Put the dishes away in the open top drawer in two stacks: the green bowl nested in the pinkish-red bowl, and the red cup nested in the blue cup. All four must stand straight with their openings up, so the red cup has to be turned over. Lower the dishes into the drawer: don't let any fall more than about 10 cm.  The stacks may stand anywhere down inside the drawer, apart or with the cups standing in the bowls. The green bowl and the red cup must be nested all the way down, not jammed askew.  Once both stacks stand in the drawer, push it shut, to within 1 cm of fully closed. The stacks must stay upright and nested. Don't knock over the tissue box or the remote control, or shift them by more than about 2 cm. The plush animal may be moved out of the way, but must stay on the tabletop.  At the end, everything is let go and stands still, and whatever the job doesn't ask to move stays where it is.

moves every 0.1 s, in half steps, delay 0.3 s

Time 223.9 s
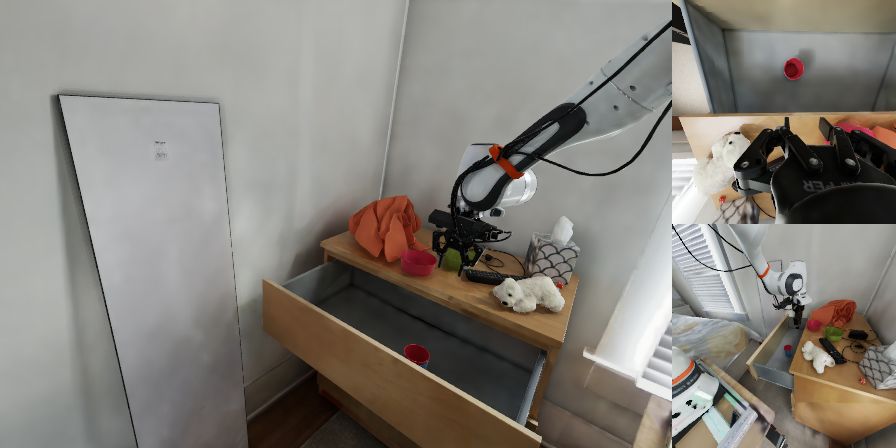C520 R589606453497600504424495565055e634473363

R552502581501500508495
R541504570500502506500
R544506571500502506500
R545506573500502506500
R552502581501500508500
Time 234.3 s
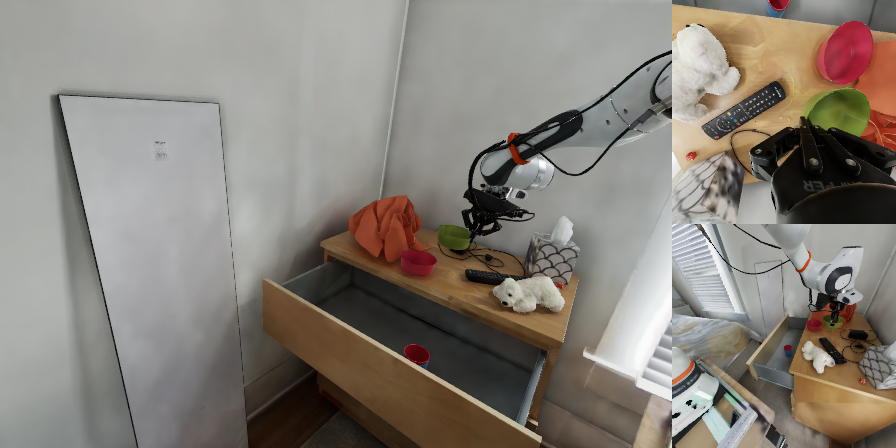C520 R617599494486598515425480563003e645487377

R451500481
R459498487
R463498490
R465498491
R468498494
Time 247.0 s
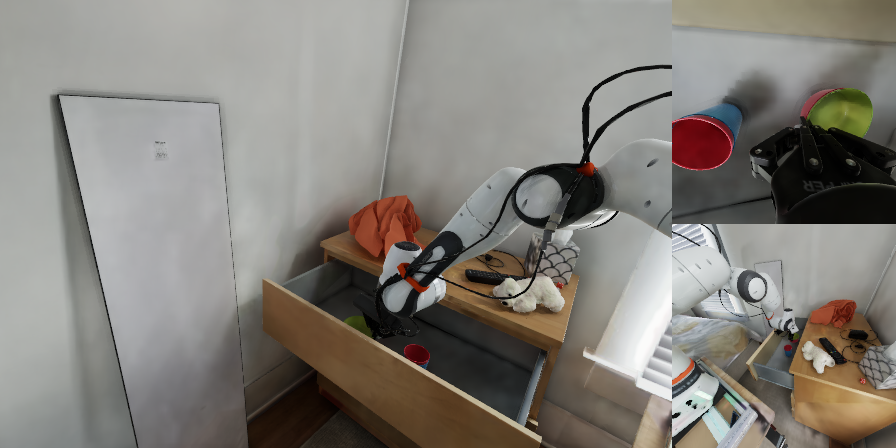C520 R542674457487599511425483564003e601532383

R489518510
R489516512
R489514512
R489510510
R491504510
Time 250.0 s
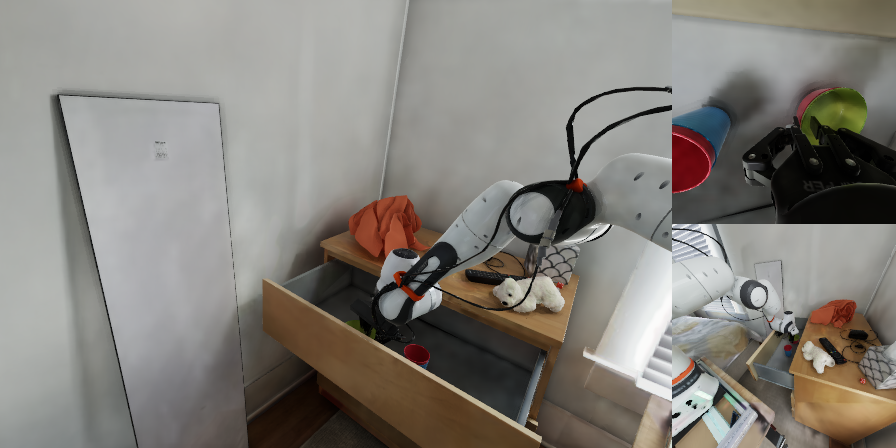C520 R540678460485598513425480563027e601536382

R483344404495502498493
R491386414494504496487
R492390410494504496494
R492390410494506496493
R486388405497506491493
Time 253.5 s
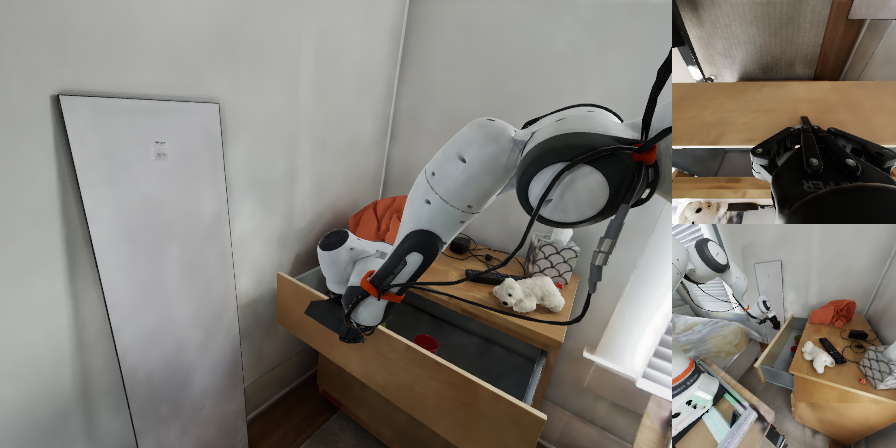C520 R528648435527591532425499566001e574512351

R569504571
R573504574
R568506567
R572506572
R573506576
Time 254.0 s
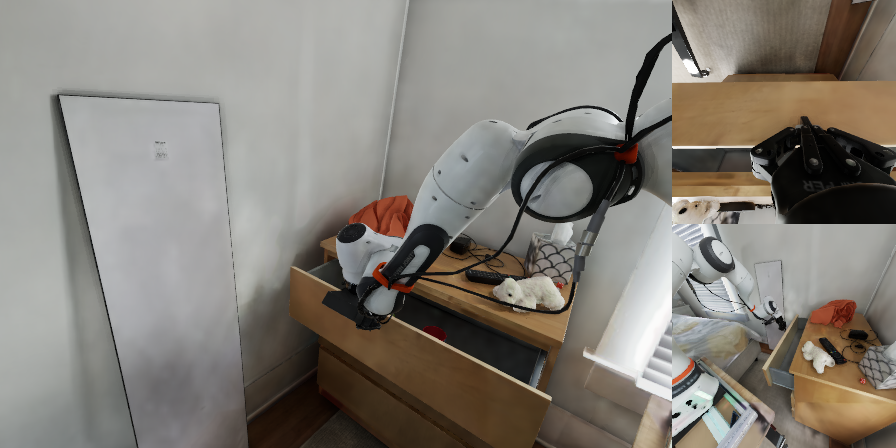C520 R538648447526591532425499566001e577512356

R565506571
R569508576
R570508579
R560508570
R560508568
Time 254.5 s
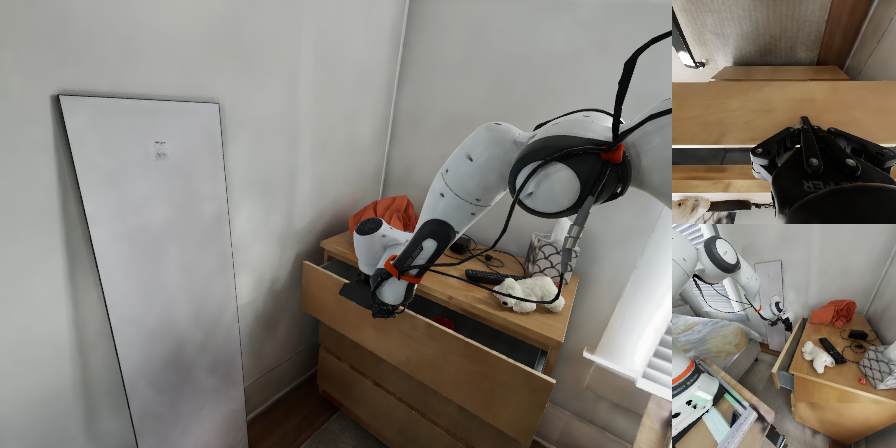C520 R548648458526591532424499565001e582513362

R556508563
R546508554
R540510547
R535510541
R530510536
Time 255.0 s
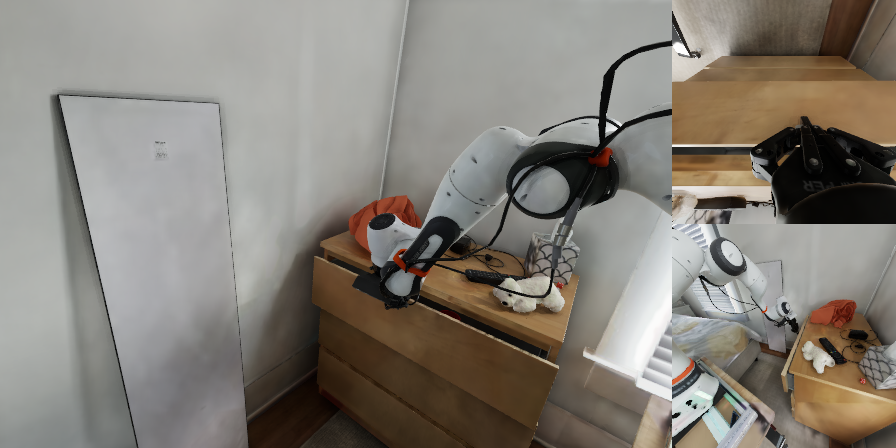C520 R558648469527591532424499565001e586515368

R523510528
R522510526
R521510524
R521510524
R521510524
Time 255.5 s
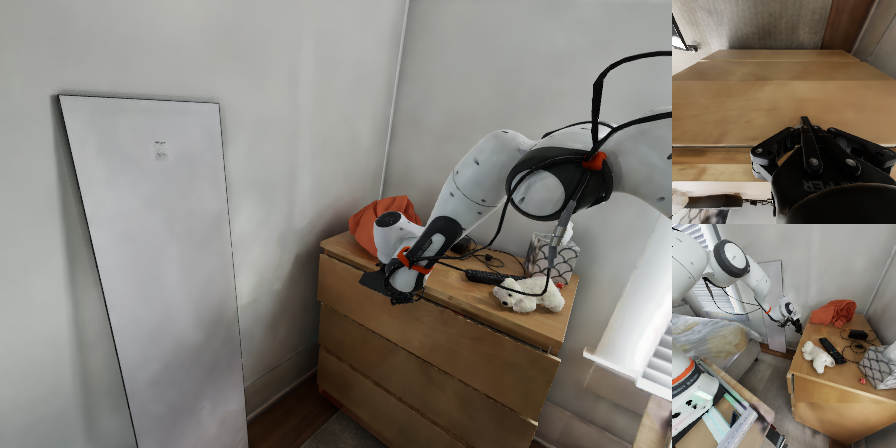C520 R563648474527591533424499565001e588517371

R521510524
R521510524
R517510519
R514510516
R513510512
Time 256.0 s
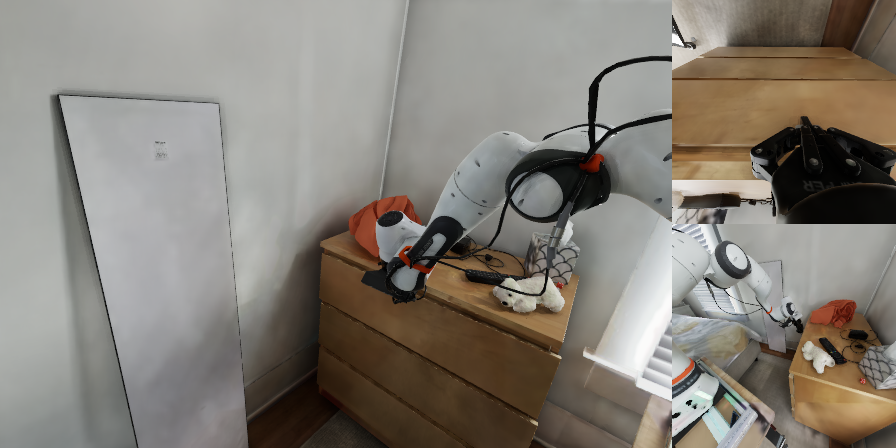C520 R564648477527590533424499565001e589518372

R512508511
R512508511
R512508511
R512508511
R514506510
R514504510
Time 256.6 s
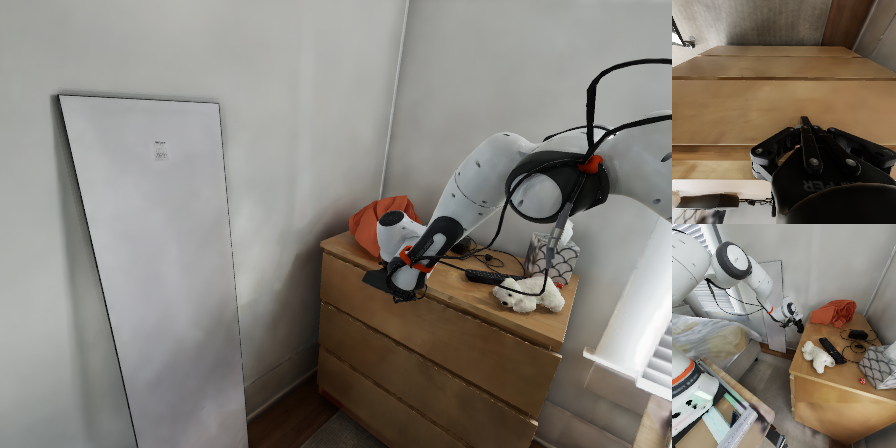C520 R565648478527591533424499565001e590519372

R507502502
R500498494
R486492479499500496514
R473486465499500496505
R465478455499500496516
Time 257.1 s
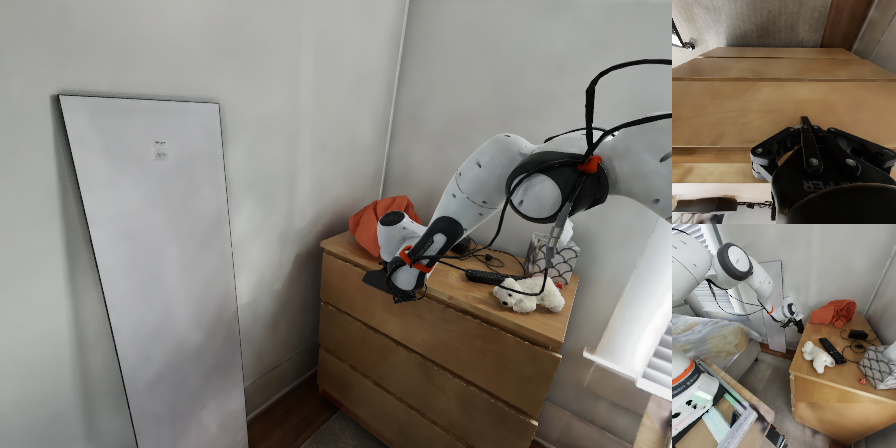C520 R565649478526591532424499565001e590519373

R463470447499502496508
R472460450499504496528
R486454454499506496519
R496452457499506496534
R502450457499508496525
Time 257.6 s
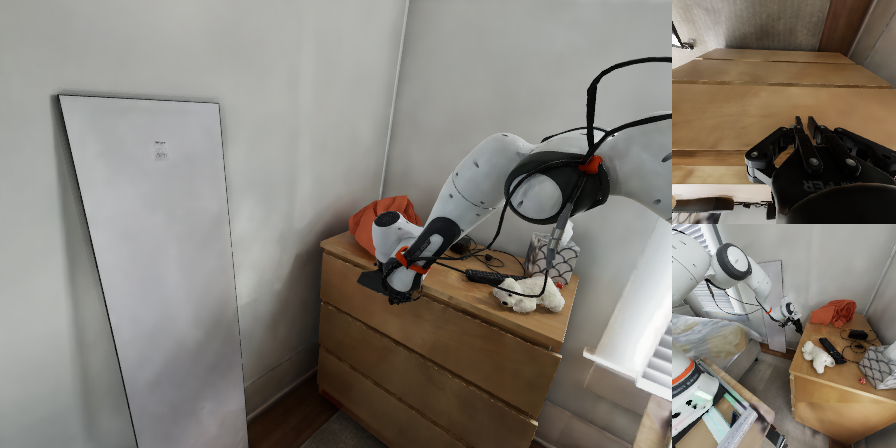C520 R559648475525591533422499563019e589518371

R503452454499508496533
R502452453499508496523
R502454453499508496527
R505458454498508494517
R506464458498506494517
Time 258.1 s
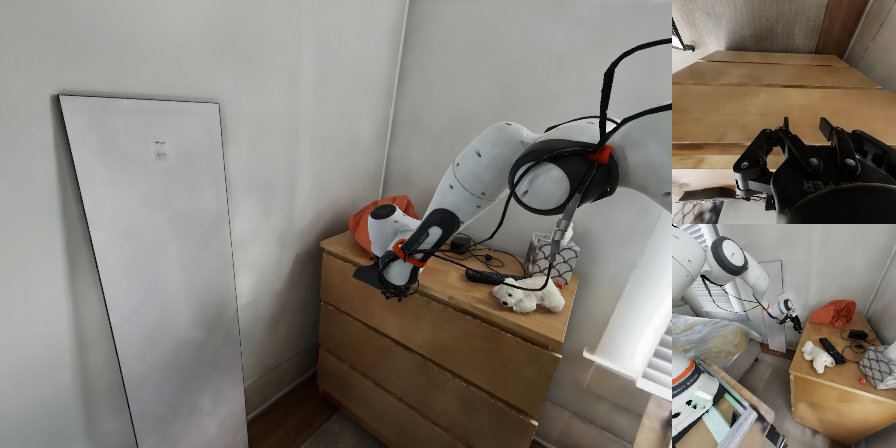C520 R556642474525591533422498562062e588514369

R508470461499506496511
R510476463501506496500
R512480466501506496500
R512482466501506496500
R510482469499506496500
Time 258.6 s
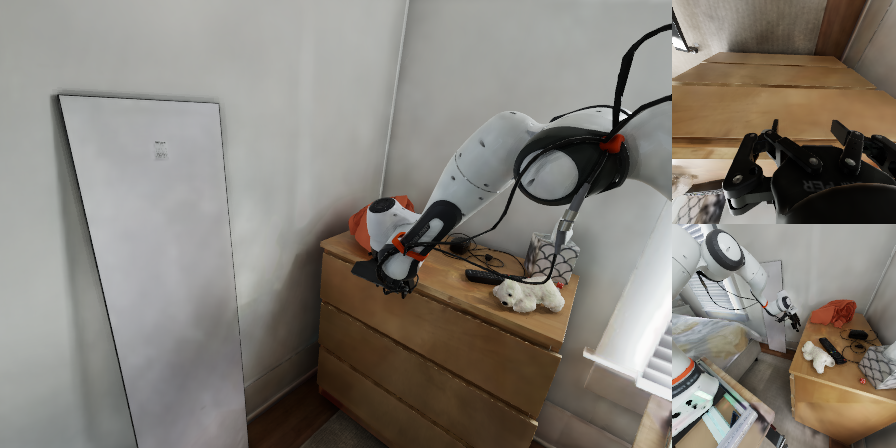C520 R555638472525591533422498563088e588511368

R508482470499506496500
R509484471499506496500
R509490476
R509498484
R508502493
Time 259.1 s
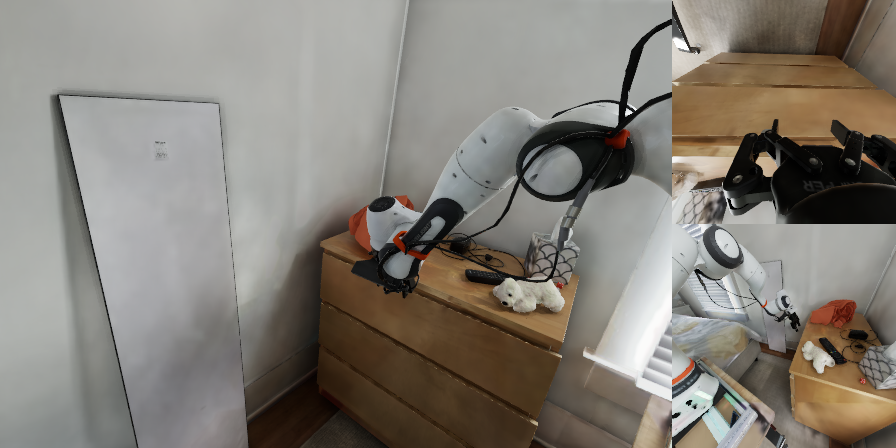C520 R555637470526591533423499563088e587509366

R504504501
R501504504
R498504505
R496504506
R496504506
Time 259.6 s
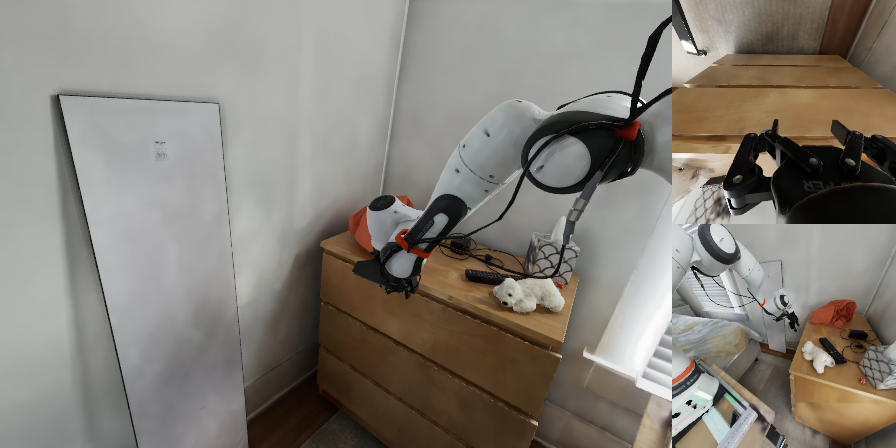C520 R556636467528591532424501565088e587506365

R496504506
R496504506
R496504506
R496504506
R496504506
R498504505
R497504503
R499506503
R499504503
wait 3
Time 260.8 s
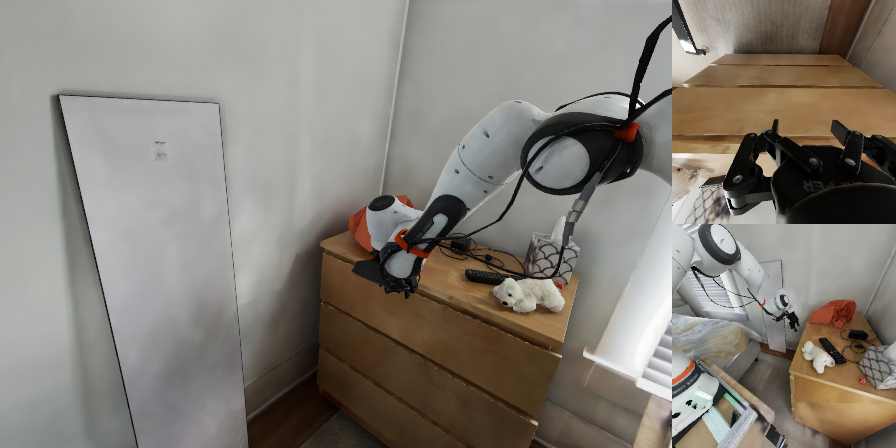C520 R556636467528591532424500565088e587507365

hold
hold
hold
hold
hold
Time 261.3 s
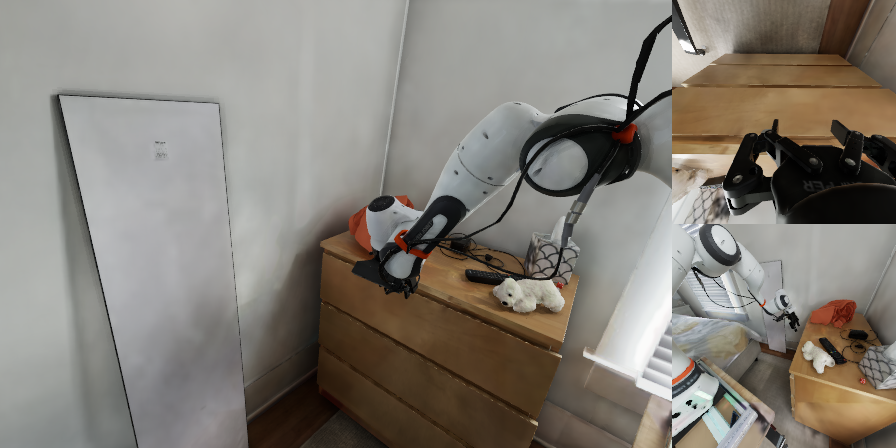C520 R556636468528591532424500565088e587507365

hold
hold
hold
hold
hold
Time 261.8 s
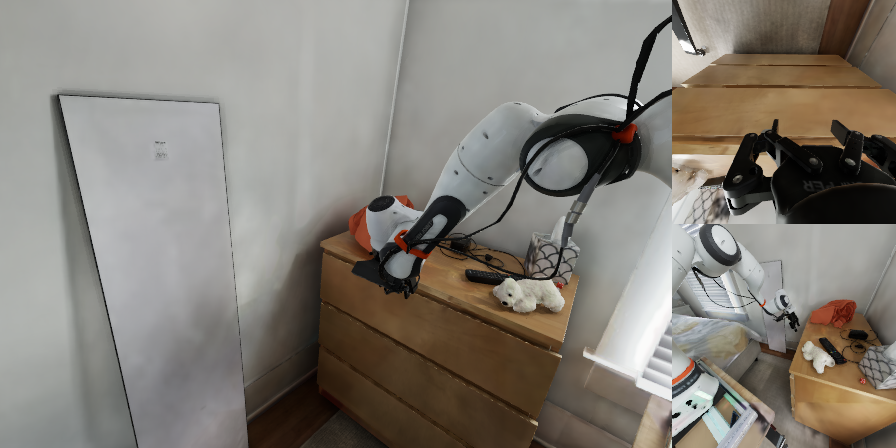C520 R556636468527591532424500565088e587507365

hold
hold
hold
hold
hold
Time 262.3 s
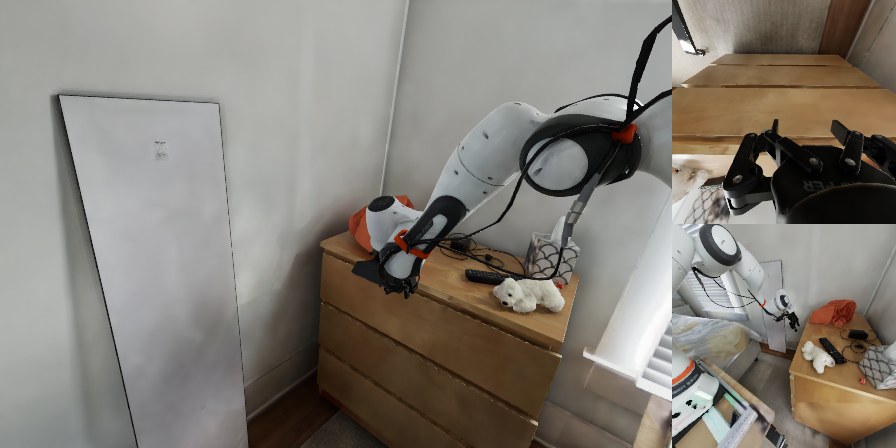C520 R556636468527591532424500565088e587507365

done
